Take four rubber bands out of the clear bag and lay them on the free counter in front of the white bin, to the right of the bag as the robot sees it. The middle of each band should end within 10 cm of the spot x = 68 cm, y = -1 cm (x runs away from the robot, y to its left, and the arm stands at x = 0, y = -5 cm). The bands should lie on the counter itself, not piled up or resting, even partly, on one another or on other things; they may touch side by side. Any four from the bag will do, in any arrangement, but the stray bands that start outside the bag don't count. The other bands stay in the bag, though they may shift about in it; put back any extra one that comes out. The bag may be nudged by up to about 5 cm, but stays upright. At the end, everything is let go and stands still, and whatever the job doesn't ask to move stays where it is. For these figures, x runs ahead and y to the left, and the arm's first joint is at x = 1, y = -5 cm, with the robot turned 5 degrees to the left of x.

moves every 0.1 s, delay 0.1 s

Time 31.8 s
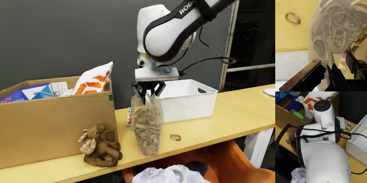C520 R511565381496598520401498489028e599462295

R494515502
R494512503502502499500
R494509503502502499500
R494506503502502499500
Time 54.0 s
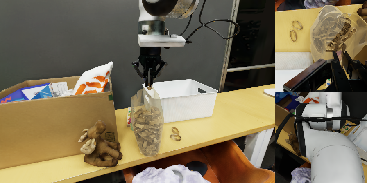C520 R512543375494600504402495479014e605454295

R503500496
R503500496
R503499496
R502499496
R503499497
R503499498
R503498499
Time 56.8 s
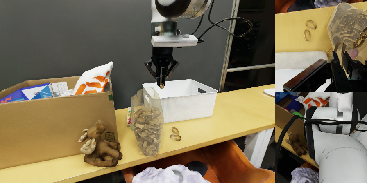C520 R528544381497600504401498484014e610449294

R534513503
R537519504498499500490
R531517504
R528522504
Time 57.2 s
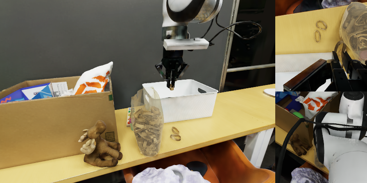C520 R538549383499600503401499486014e614447295

R525527503499499501490
R525534502
R519528501
R516532502499499501490
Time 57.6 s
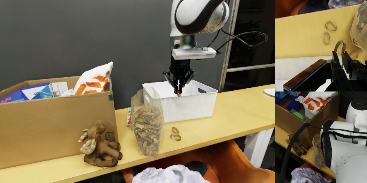C520 R546558384499600502401500487014e615447296

R514536503
R513543505
R510537505499498501490
R510540505
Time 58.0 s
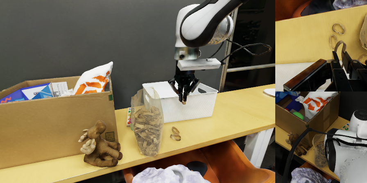C520 R551568384500600501401500488014e615449299

R509541506499499501490
R510545506
R507537505
R506540505499499501490
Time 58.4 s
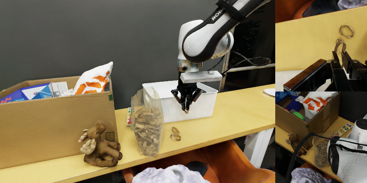C520 R554579385501600500401501490014e614453302

R505542505
R505543505
R503545505
R501543506
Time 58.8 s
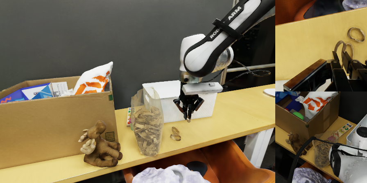C520 R557590385502600500400502491014e613459305

R499538506
R497532506
R495527507
R494522508
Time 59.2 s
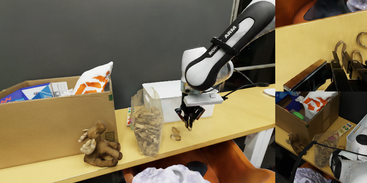C520 R559600385502600500400502491014e612463308

R493518508
R493513508
R494512508
R494512507
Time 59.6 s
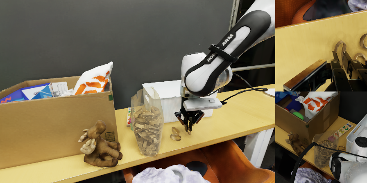C520 R559604385502600500400502491014e611466309

R494514507
R494512507
R494511507
R494510507
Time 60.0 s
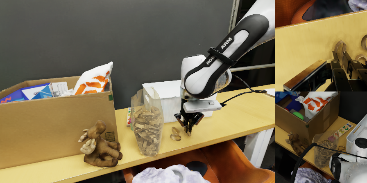C520 R559606385502600500400502490014e610468309

R494509506
R495508506
R495506506500498502515
R495505506500498502515
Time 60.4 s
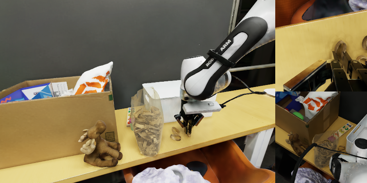C520 R559607385502600500400502490014e610469310

R494504506500498502515
R495504505500498502508
R496504503
R497503501
